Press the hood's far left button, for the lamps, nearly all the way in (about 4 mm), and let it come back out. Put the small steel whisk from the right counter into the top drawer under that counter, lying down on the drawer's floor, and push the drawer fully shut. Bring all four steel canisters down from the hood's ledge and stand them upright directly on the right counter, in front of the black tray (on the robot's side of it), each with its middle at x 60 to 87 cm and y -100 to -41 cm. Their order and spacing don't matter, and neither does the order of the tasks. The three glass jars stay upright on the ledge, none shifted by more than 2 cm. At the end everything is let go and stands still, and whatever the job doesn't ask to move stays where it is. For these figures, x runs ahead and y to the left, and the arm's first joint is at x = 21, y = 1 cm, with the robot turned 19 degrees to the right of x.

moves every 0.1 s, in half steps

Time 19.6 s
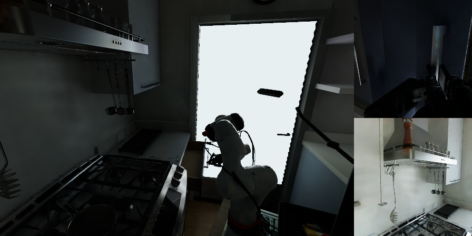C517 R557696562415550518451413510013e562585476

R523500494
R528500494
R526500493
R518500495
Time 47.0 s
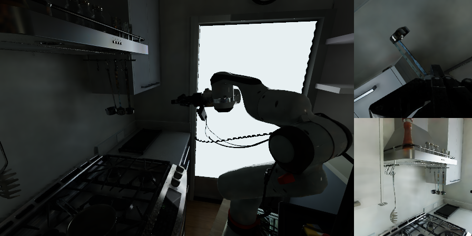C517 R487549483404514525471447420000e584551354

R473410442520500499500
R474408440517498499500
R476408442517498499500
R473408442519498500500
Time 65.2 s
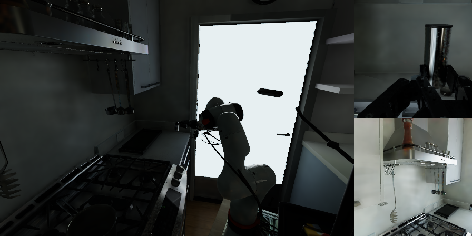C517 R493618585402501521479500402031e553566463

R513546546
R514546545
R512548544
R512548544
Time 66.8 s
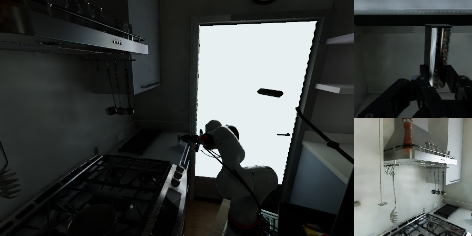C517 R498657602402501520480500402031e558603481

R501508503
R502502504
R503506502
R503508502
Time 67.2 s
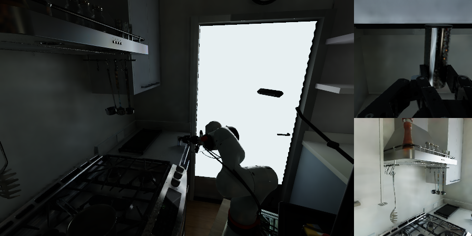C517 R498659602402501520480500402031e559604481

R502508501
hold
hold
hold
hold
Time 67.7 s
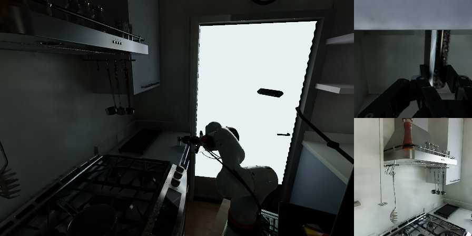C517 R498659602402500520480500402031e559605481

R502500501500500500518
R500500500500500500518
R500500500500500500518
R500498500500500500510
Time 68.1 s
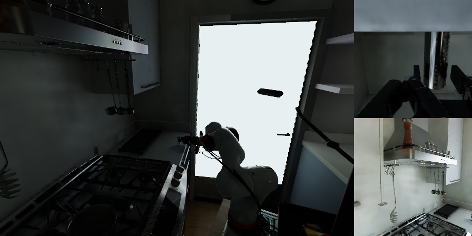C517 R498660602402500520480500402048e559605481

hold
hold
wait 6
R513454494
R526408489
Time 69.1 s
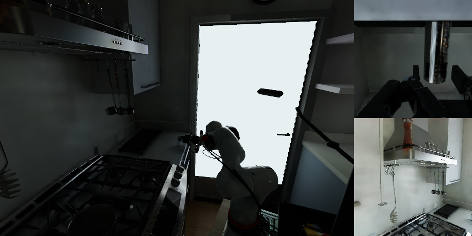C517 R499654602402499521479500402049e559601480

R522380466500500500494
R507392449498500499494
R482418429
R477418425
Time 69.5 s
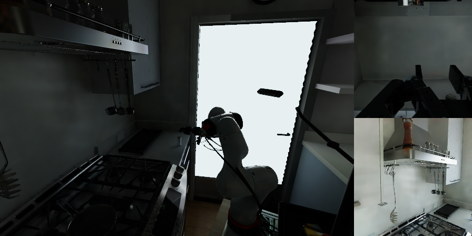C517 R499632591402500520480499402043e558577471

R479414422
R482414424
R482418424
R480418425
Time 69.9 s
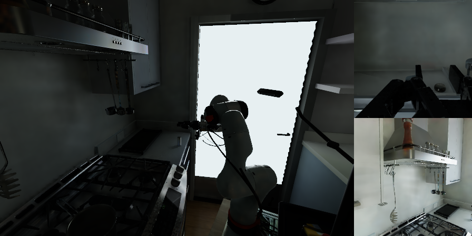C517 R495613575402500520480500402043e557557456

R480416425
R481416426
R481416426
R480416428
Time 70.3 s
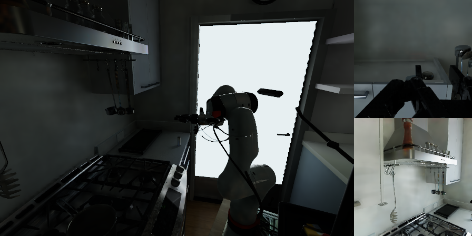C517 R490595560402500520480500402043e560544438

R480414428
R480414428
R480414428
R480416428
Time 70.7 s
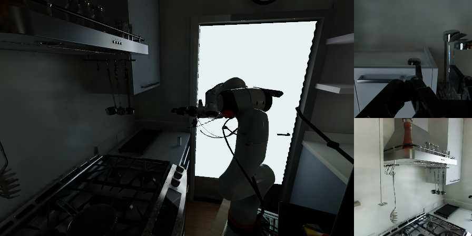C517 R485577544402500520480500402043e565537419

R480416428
R482414429
R480414428
R479414429
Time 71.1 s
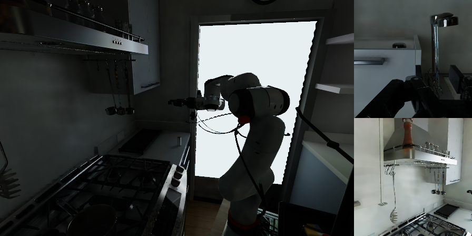C517 R481558529402500520480500402043e571534402

R479416429
R481414430
R479414429
R479414429
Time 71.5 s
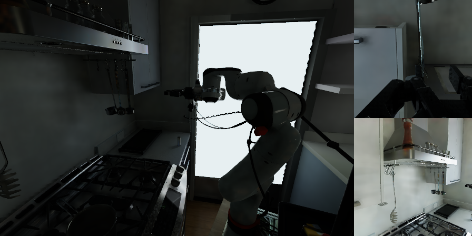C517 R476540513402500520480500402043e576536387

R479414429
R481414430
R480412432500506500500
R480412432500508500500
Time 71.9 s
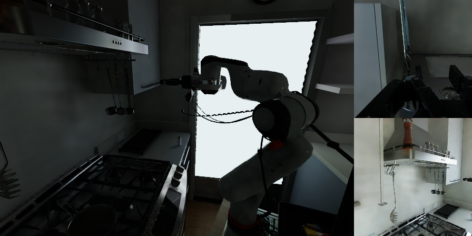C517 R472522498402500522478501402043e580539376

R476412430499508502500
R479412429497506501500
R479412434497508501500
R480410432498508499500
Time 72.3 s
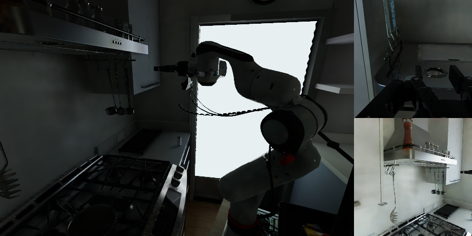C517 R467504482404500527473501404043e581542368

R480410432499508502500
R480412432497506501500
R480412432497506501500
R480410432498508499500
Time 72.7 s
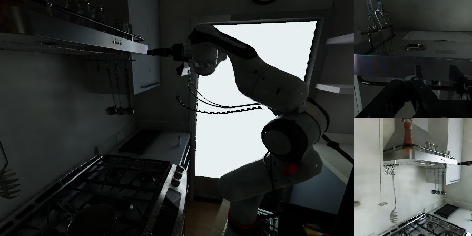C517 R462486467405500531469501405043e579544363

R479410434499508502500
R477410433499508502500
R461412446497508501500
R447410456497508501500
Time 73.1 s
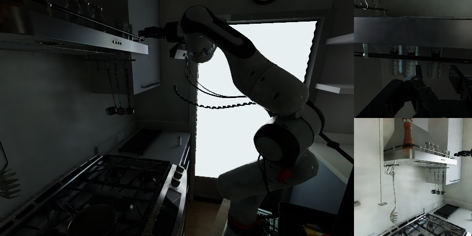C517 R455469452407500536464501407043e573545361

R445438486
R461466508
R476486515
R480484506
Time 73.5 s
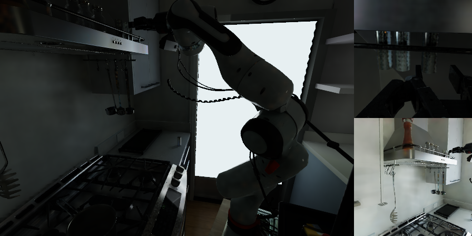C517 R447463452407500537463501407043e566542366

R483482504
R486486507
R488488507
R488488507
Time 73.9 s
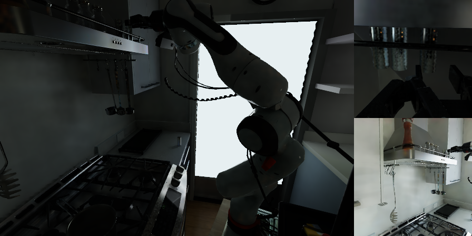C517 R444461452407500537463501407043e564541368

R490488505
R488488507
R494492506
R500494504
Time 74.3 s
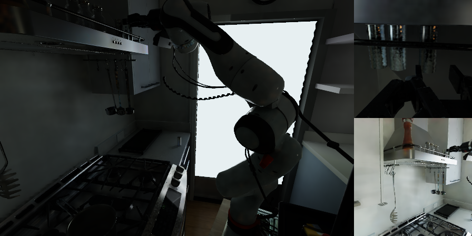C517 R442460453407500537463501407043e562541369

R503496502
R503496502
R503496502
R503496502
hold
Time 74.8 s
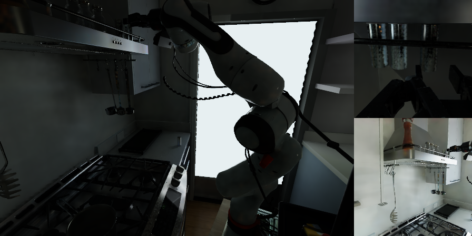C517 R443459453407500537463500407043e562541370

hold
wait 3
R478500512
R455500526
R442498531
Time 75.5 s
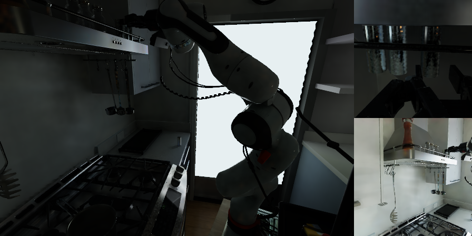C517 R437460456407500536464500407043e560539374

R447496527
R461496513
R469498511
R485498509501502498460
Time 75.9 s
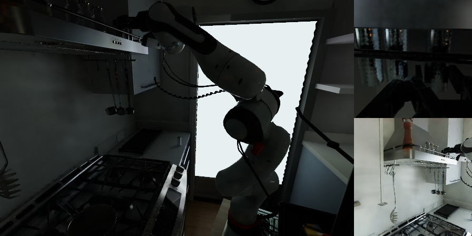C517 R429460459407500536464500407041e556538380

R495496504501502498460
R501498498500500500461
R500500500500500500469
R500502500500500500469
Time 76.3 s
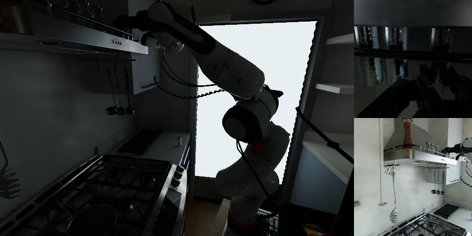C517 R429459459407500536464500407032e555538381

R500500500500500500469
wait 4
R500486500
R500470500
R499442502
R498426503
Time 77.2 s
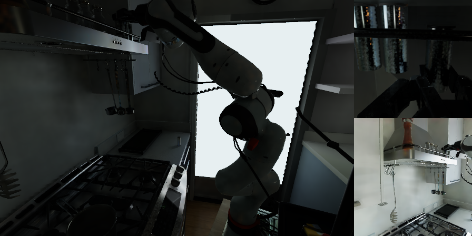C517 R429452459407500537463501407032e553537385

R499450502
R499482502
R495506497
R498500496
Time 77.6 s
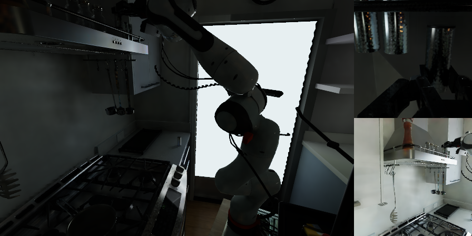C517 R429448459407500536464500407032e551537390

hold
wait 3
R527494499
R556488498
R575492498
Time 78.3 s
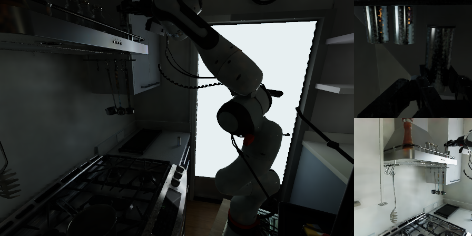C517 R436445460407500537463500407032e554537387

R573502505
R559508512
R553522518
R552534522
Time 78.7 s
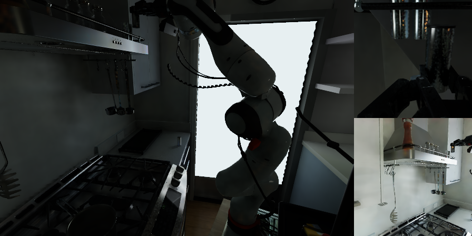C517 R449448463407500537463500407032e560537382

R552540526
R536546528500496500490
R521556530500494500490
R517562537500494500490
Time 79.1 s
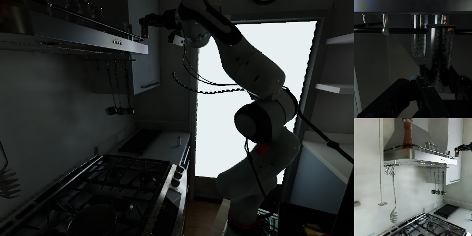C517 R456458470406500535465500406032e566538377

R516558534502494501490
R514556530502494501490
R512558534
R512558534500496500490
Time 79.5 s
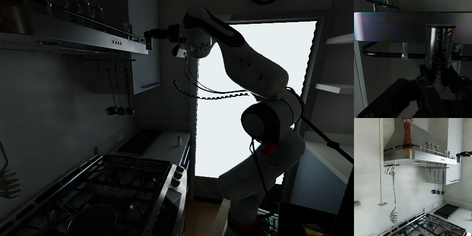C517 R458469478405500532468500405032e571538377

R511558531500494500490
R514558533500494500490
R513560535503494499490
R511558531503494499490
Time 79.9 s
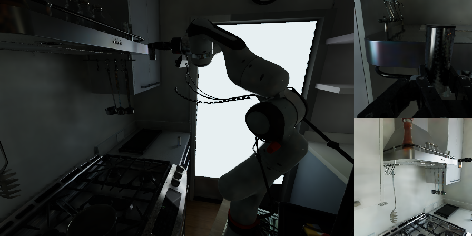C517 R461481486404500529471500404032e574538378

R511558531
R512556534500494500490
R510556533500494500490
R510556535500494500490
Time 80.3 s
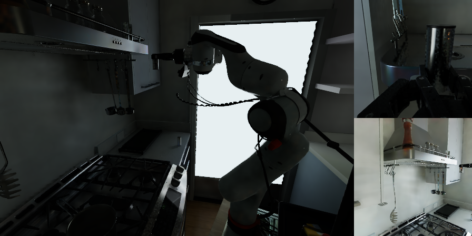C517 R464493493404500526474500404032e576537380

R510558535502494501490
R510558533502494501490
R512556534500494500490
R509556534
